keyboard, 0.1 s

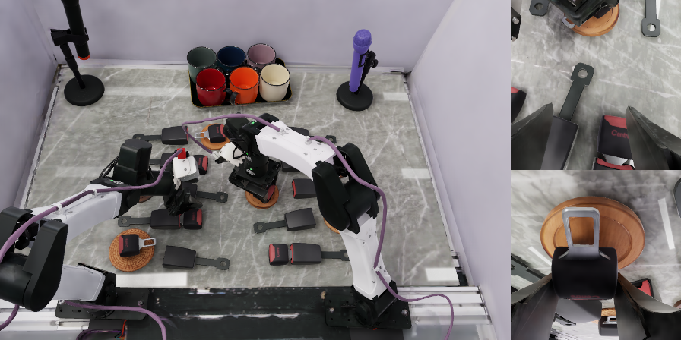R 83 922 461, 1 100 -2, 44 1 90, 51. L -91 866 426, 87 43 22, 24 0 -97, 69. Camera 963, 5 87 49, 100 -6 0

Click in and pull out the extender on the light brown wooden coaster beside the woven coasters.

R> e9 x42
